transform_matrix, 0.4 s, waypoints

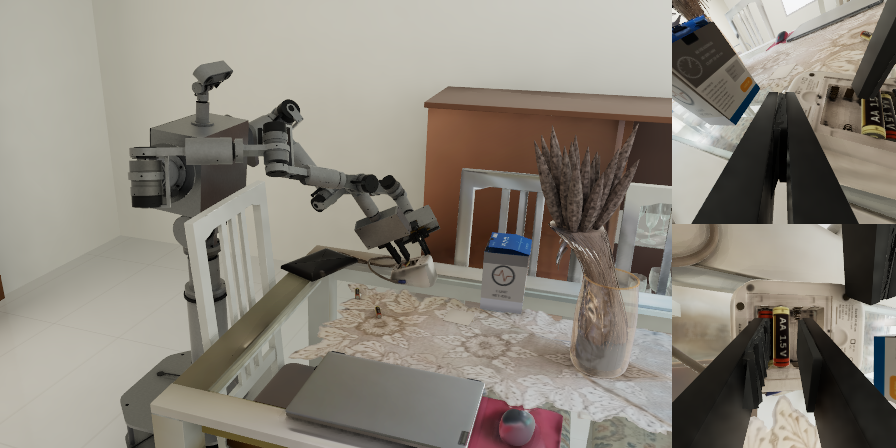R 557 86 72, 43 34 -84, 89 1 46, 20. L 618 133 87, 50 -82 -29, -83 -36 -43, 0. Camera 982 -1680 836, -32 88 -34, 94 34 0
right matrix: -0.165 0.889 0.428 0.557 0.939 0.009 0.344 0.086 0.302 0.459 -0.836 0.072; gripper: 0.020
left matrix: -0.245 -0.831 0.499 0.618 -0.450 -0.358 -0.818 0.133 0.859 -0.425 -0.286 0.087; gripper: 0.000

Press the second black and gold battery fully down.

right gripper: 0.014
